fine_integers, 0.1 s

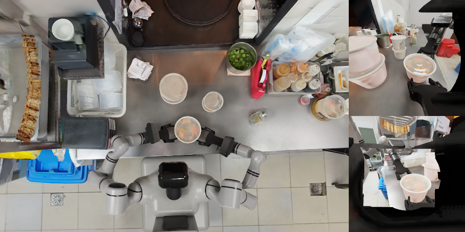R 237 -155 51, 36 79 -50, 91 -42 0, 62. L 255 -8 54, 14 -78 -62, -98 -18 1, 62. Camera 201 -3 1537, 10 -1 -100, -4 -100 1
23729,-15514,5088,-19671,-12630,-11288,6200,25492,-761,5422,18491,-15413,8941,6200

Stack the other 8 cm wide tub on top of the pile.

24108,-14924,4895,-19649,-12655,-11322,6200,25610,-1333,5223,18468,-15438,8953,6200
